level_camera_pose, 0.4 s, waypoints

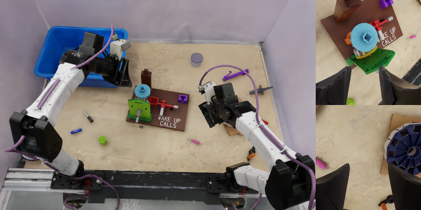R 252 856 406, -7 87 49, 87 -19 46, 60. L -112 734 495, 64 71 31, 71 -38 -59, 44. Camera 963, 1 88 47, 100 -2 0
R563714351493587549587481546060 L472684374564571531571462441044

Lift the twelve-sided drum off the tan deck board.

R576713363506574567599488504060 L460684367553579530582443507044
